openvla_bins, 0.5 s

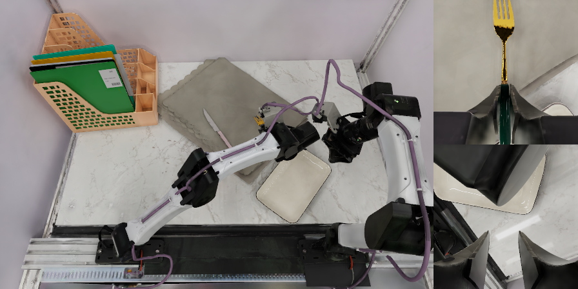R 328 24 838, -41 29 87, 48 -74 47, 37. L 179 -13 1008, -15 -33 93, 95 -32 4, 11. Camera 950, -2 -49 -87

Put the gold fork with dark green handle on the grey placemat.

128 128 128 128 128 128 110 128 129 129 128 128 128 2
